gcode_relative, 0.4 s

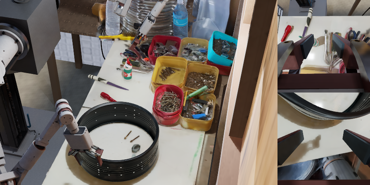R 389 -400 144, 26 1 -97, 97 -1 26, 78. L 368 346 171, -47 -13 -87, -9 99 -10, 41. Camera 833 -1424 1559, -17 71 -68, 97 24 0

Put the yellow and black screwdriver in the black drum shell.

T2 G91 G1 X-20.6 Y36.8 Z-80.9 A-0.1 B-0.4 C-11.2 S42.2
